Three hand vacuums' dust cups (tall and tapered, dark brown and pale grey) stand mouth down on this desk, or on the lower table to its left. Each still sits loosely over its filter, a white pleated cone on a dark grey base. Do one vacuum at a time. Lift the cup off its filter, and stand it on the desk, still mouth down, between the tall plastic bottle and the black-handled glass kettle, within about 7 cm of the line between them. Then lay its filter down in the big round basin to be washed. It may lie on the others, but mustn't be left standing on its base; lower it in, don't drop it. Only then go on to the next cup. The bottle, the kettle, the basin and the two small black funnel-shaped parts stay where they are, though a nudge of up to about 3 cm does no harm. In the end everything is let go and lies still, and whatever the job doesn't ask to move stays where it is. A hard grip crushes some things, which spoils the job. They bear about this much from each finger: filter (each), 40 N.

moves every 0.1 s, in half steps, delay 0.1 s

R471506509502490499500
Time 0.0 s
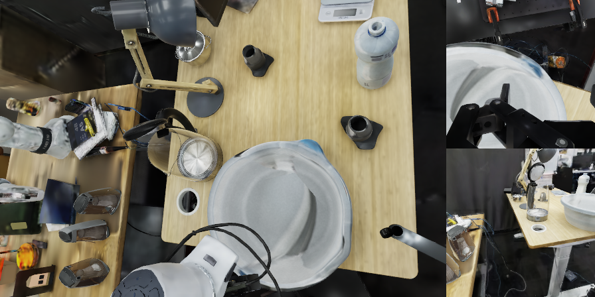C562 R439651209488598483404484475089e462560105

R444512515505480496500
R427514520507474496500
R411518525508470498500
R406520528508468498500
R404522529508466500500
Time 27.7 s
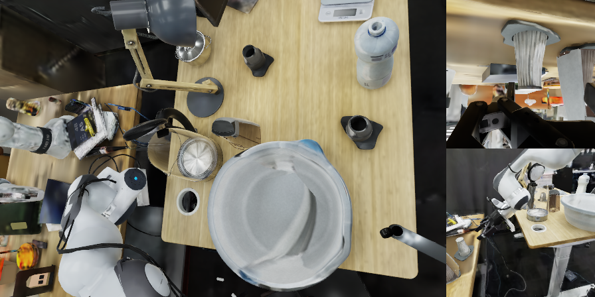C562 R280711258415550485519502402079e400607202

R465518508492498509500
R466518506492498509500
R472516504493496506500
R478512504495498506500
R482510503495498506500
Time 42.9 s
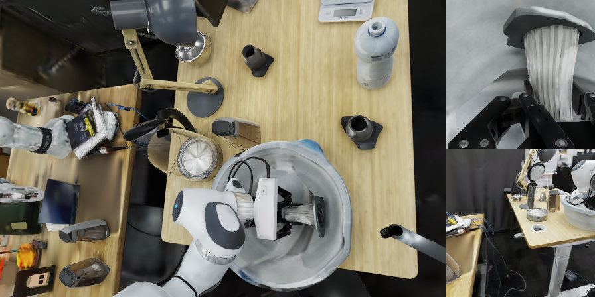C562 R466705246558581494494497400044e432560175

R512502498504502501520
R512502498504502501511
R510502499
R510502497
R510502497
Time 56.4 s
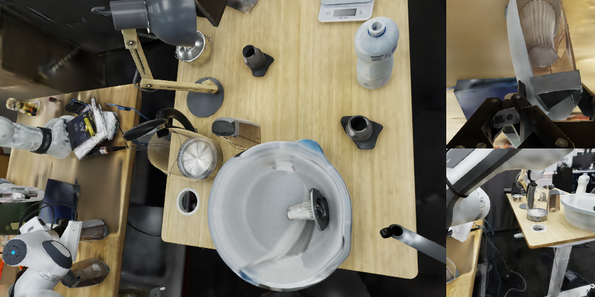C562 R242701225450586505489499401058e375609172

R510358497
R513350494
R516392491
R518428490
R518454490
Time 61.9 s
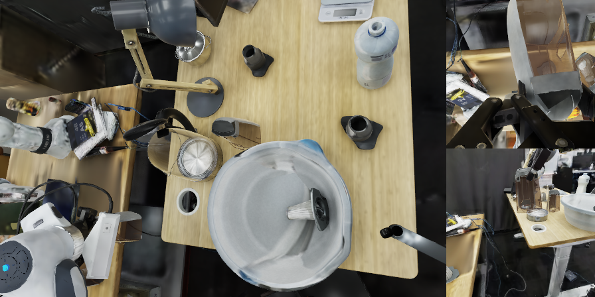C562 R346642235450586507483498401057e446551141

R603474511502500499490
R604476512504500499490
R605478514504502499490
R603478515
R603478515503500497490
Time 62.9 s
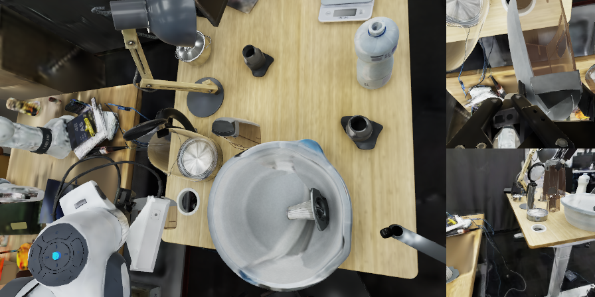C562 R382636246450586511475498403057e457552132

R595480530501500498490
R591478533501500498490
R591476539501502498490
R590476542
R589478546503500497490
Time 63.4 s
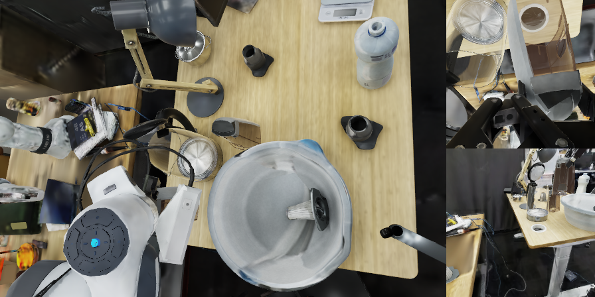C562 R399634253450586513471498404057e459552131

R588482551503500497490
R588486555503500495490
R587490559500500494490
R586492564500500494490
R583492567500500494490
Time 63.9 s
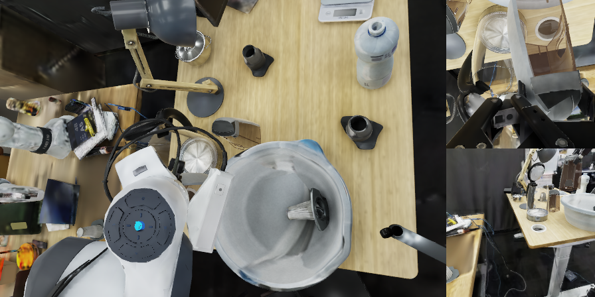C562 R415632261450585516468499405057e460552134

R582496571500500494490
R578496572500502494490
R577498575
R572500579499500498490
R567502584499500498490
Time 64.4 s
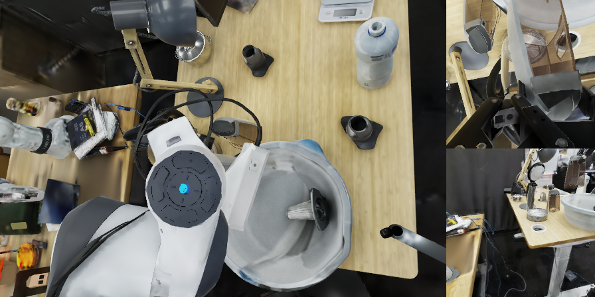C562 R430632272452586518464499407057e457551143

R564504587500500500490
R561508590
R556512594
R554516596
R549524600
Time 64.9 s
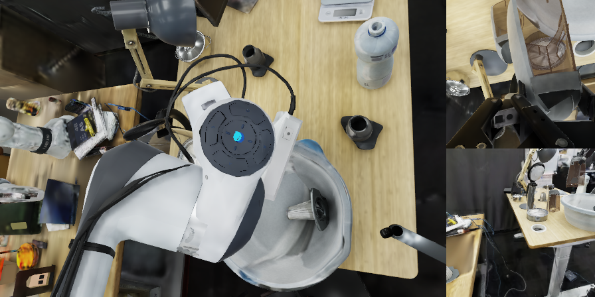C562 R442634285452586519462499408057e451553157

R545530601
R541534602
R533542603
R527550603
R522554602
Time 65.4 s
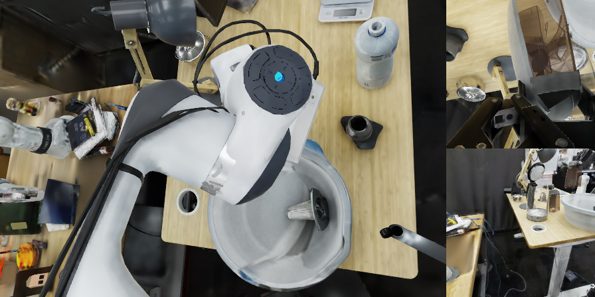C562 R450640300453586519462500408057e445559174

R514564596
R507572592
R501578585
R493584575
R491588567
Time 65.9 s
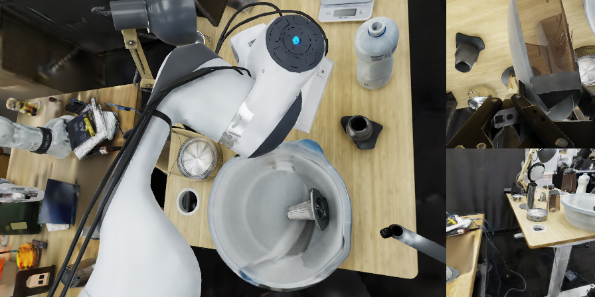C562 R453653313454587518462499407057e443569190

R489590562
R488594552
R490594543
R492588536
R495572531
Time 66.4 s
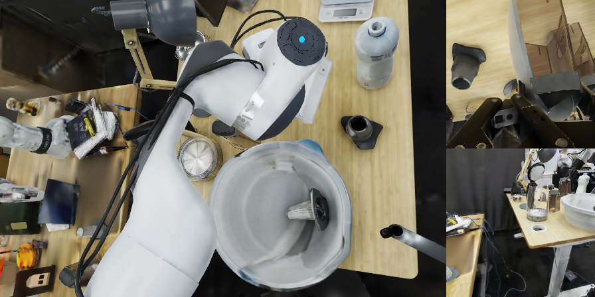C562 R451669319454587516464497407057e442577199

R495560526
R497548524505500503490
R496540522505500503490
R496536520505500503490
R496528520507500504490
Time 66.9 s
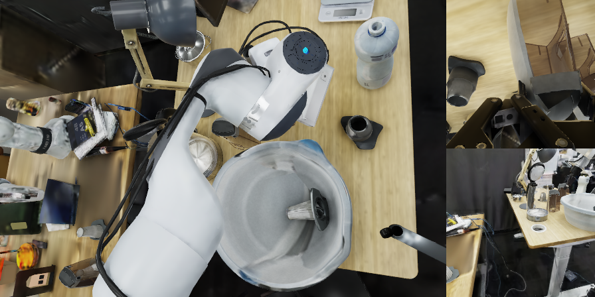C562 R451678320454588515463497407057e441581203

R496526520507500504490
R497526518507498504490
R496526516506498505490
R496524516506498505490
R496522516506500505490
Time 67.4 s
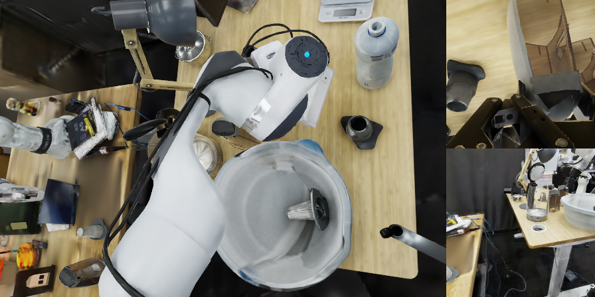C562 R451681320454587515464497407057e441582204

R494520516505500503490
R494516516505500503519
R494512516505500503519
R494510516507500504519
R496510516506500505512
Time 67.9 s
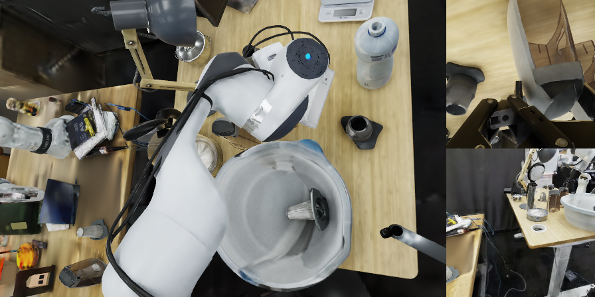C562 R451682321454587516463498407074e442583204

R497512511
R500510506
R502508506
R499504504
hold
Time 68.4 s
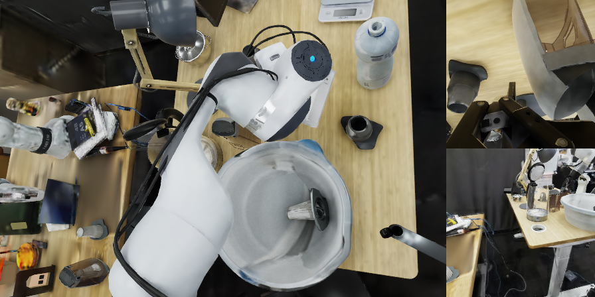C562 R451684322452586517464499407077e443584205

hold
hold
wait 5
R514472485
R528442475
R535408450
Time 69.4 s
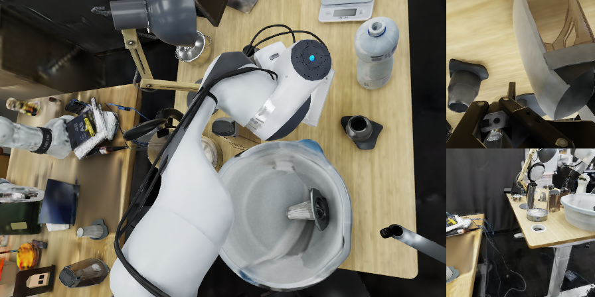C562 R451683323452586518463499407077e443582203

R538382424
R512392396
R486412377494498502500
R462438367492498502500
R442462365492498502500
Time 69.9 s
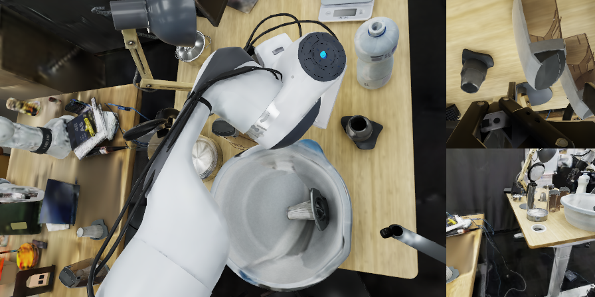C562 R456666314453586520464502407077e445572194

R437476367494500500500
R438482370494502500500
R435486373
R433488376496502501500
R434490378497502503500
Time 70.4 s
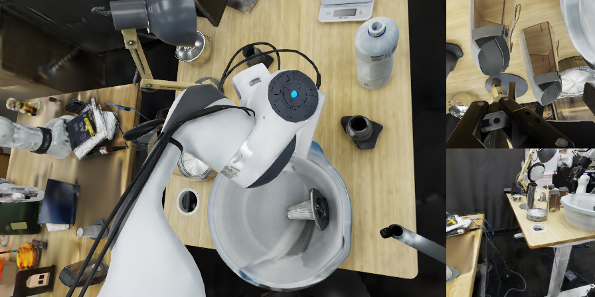C562 R445663299452586519465501406077e444561180

R430492379499502504500
R427494382500502506500
R425496385500502506500
R422498388500500508500
R420500393500498508500
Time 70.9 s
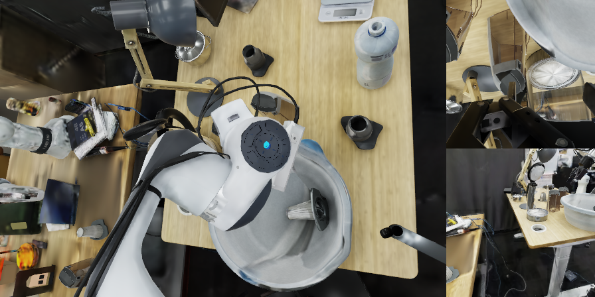C562 R433663284449584519465500406077e445555166

R419500397500498508500
R416502402501496510500
R413502407501496510500
R414504409502494512500
R413506413503492511500
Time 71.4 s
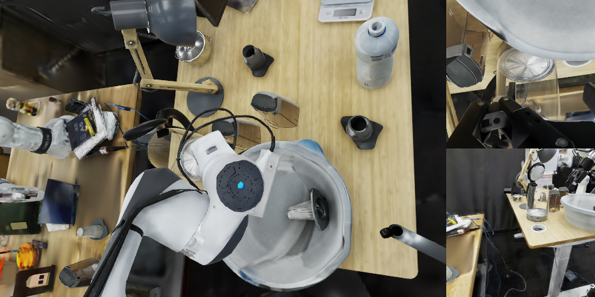C562 R418665271445582518468499405077e447552156

R414508415503492511500
R415510419505490509500
R414512422505490509500
R413512426505490509500
R413514428505490509500
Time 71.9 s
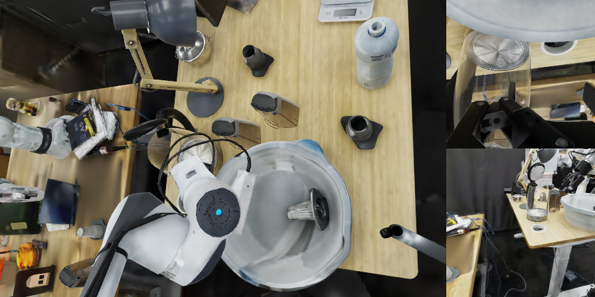C562 R402668261440578516473499404077e447551152

R414514430505490509500
R413516432505490509500
R414516436503490510500
R415518440503488510500
R414522444502488508500
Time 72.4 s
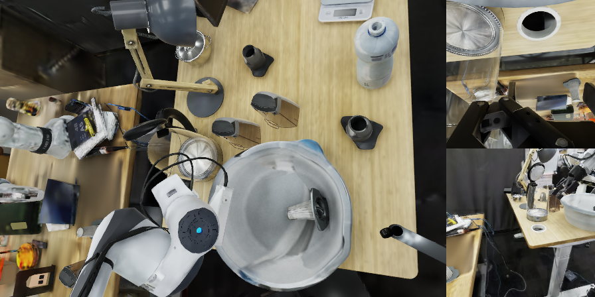C562 R385671252434574513479499402077e445551152

R415526448504490507500
R415532453502490506500
R413536455502488506500
R413536460502488506500
R411534468504490505500
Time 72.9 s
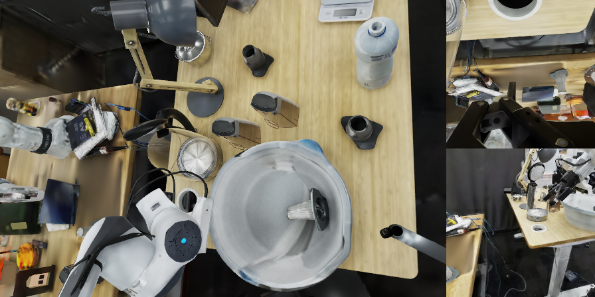C562 R369675243429570509485498401077e440552154

R408534473504490505500
R407534476504490505500
R406536480502488506500
R405536483502488506500
R405536483502488506500
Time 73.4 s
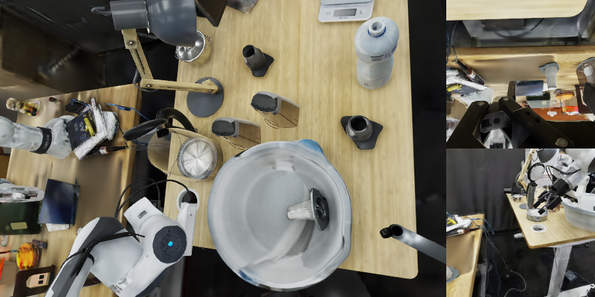C562 R352681239426567506491499400077e431555159

R401536484502488508500
R401536482500488508500
R399534484501488510500
R399534484499488511500
R397534485500486513500
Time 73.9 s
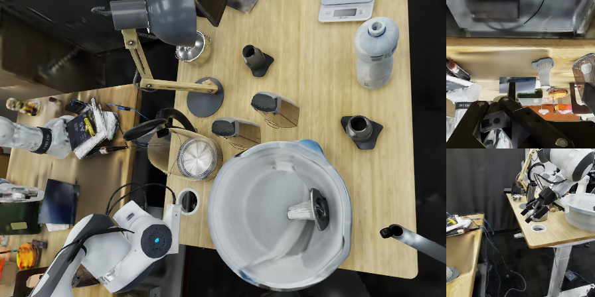C562 R335687236423564503496500400077e421559165

R397534485499486511500
R398534487499486511500
R396534488500488513500
R396534488500488513500
R396534488500488513500
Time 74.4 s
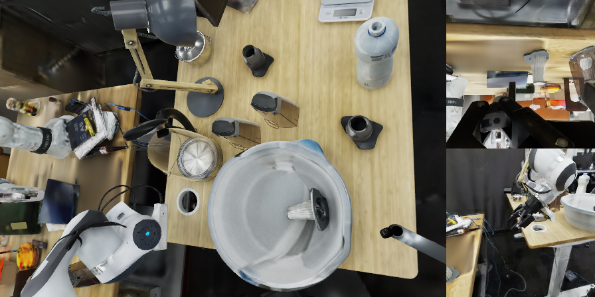C562 R318693233420559498502499400077e411566171

R397534489499486511500
R397534489502486512500
R395534490502486512500
R395536490500488513500
R396536488500488513500
